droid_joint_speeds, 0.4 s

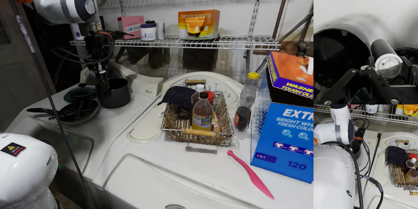R joints 16 -4 8 -118 1 116 -69, 491 226 212, 1 1 -100, -100 -8 -1, 41. Camera -18 -371 463, 74 45 -51, 49 -87 -6

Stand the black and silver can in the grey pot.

[0.00, 0.44, -0.02, 0.60, -0.09, -0.19, 0.01, 0.99]
